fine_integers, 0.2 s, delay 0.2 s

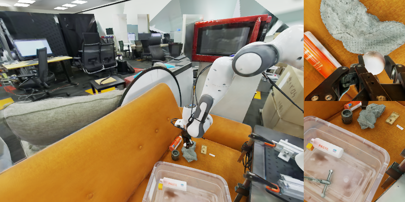R 529 -49 103, -3 0 -100, -78 63 2, 37. Camera 329 588 846, 54 -68 -49, -79 -61 -3
52944,-4937,10310,13418,-28122,-205,3668

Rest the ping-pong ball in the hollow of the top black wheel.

58397,1732,9526,13064,-27837,-431,2438
